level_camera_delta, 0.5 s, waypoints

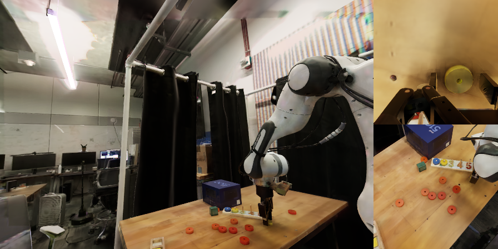R 363 367 770, 0 100 1, -68 1 -73, 55. Camera 379, 1 -14 99, 100 5 0

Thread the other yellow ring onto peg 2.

R500500499499500500455
